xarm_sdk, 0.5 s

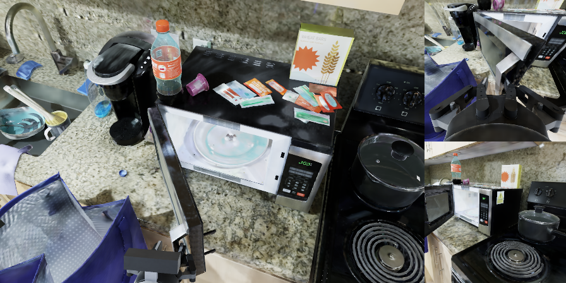R 389 192 195, 79 22 -58, 27 -96 1, 40. Camera 148 1 859, 63 24 -74, 36 -93 0
arm.set_servo_cartesian([388.6, 191.6, 195.3, 179.2, -54.8, 16.4])
arm.set_gripper_position(397)

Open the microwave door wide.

arm.set_servo_cartesian([369.5, 228.4, 197.4, 179.0, -55.3, 10.0])
